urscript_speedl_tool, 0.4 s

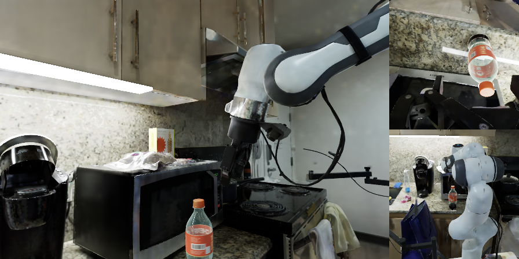R 94 104 574, -22 95 23, -52 8 -85, 88. Camera 375, 0 -6 100, 100 1 0

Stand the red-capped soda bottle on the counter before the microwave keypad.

speedl(in_tool([-0.086, 0.073, 0.038, -0.11, -0.19, 0.01]), a=5)
rq_move(0)
